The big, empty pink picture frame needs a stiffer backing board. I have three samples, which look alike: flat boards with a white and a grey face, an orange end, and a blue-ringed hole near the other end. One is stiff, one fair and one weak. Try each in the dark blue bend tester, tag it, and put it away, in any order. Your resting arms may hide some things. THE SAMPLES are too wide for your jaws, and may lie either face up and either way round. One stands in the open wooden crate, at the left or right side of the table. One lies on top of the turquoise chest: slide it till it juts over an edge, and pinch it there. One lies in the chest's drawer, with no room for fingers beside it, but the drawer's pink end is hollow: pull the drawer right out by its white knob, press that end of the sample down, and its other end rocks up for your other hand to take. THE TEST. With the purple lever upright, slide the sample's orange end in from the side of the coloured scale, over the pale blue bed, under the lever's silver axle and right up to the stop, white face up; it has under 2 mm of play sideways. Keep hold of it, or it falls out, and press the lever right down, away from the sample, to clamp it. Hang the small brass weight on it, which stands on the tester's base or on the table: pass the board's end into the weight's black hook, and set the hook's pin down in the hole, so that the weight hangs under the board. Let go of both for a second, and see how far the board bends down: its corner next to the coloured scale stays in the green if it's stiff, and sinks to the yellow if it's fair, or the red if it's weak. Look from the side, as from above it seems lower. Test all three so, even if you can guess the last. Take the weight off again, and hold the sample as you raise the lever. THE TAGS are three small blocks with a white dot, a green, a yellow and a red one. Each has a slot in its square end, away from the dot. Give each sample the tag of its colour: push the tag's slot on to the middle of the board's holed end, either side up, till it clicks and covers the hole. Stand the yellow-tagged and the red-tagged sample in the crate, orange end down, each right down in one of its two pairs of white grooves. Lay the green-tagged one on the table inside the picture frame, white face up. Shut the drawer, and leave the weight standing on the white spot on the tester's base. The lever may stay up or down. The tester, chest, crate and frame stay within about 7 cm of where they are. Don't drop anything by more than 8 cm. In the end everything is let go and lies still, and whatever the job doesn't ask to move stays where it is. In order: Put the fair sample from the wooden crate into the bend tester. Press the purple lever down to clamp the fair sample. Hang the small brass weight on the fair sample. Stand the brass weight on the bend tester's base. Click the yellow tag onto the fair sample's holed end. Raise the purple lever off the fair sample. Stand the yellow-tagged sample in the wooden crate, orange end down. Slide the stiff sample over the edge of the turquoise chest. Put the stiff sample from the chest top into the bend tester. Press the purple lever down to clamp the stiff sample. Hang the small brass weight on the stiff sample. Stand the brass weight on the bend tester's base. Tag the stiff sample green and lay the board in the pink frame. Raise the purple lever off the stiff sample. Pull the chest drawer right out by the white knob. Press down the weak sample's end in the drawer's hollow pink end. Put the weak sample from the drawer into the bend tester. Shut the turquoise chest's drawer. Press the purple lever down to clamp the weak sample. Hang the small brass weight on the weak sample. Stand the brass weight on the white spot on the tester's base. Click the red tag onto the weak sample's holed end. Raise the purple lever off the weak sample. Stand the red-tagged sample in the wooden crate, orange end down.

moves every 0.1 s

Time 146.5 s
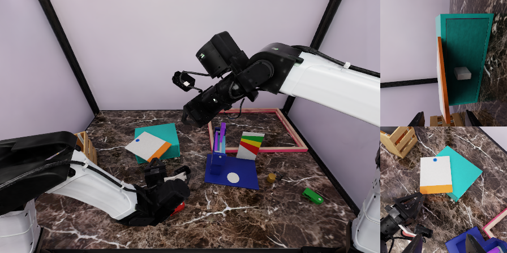C540 R500572345447575540559499581045 L469621344479511597502599489042

L498501501
hold
hold
hold
